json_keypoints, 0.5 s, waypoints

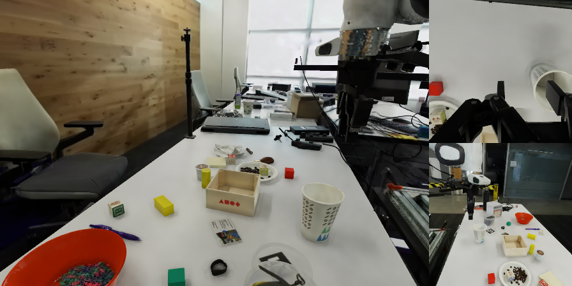R 297 4 229, -5 -3 -100, -9 100 -3, 51. Camera 447 580 384, 27 -90 -33, -96 -28 1
{"arm": {"points": [302.5, 7.9, 348.4, 299.7, -31.2, 229.6, 293.5, 39.9, 227.7]}}

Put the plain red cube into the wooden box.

{"arm": {"points": [383.0, -156.7, 244.0, 384.0, -193.4, 124.2, 377.7, -122.0, 123.8]}}
